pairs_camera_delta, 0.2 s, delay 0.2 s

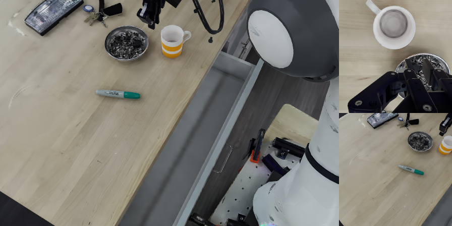R -47 -268 902, -2 46 89, -47 78 -42, 21. Camera 819, 0 -46 -89

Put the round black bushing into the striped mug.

position x=-43 y=+2 z=+23 rotation rx=+0.8 ry=+1.1 rz=-0.6 grip=+12
